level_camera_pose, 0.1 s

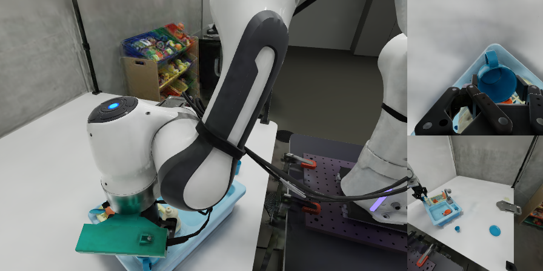R -122 492 282, 1 100 -1, -100 1 7, 59. Camera 640, 0 57 82, 100 0 0
R469623320501600499400501507059

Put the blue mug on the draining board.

R469623321500600500400500509019
